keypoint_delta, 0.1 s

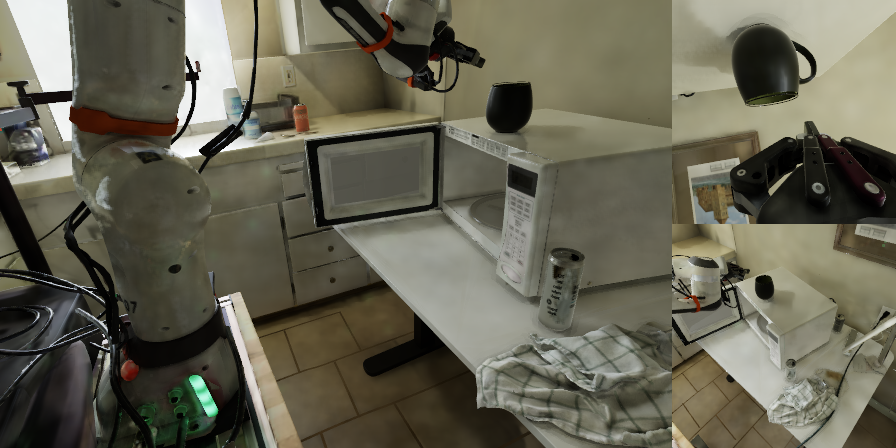R 343 40 950, 85 39 34, -30 -18 94, 0. Camera 516, -4 42 91, 100 9 0

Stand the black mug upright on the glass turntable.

R499502496501502493499501501
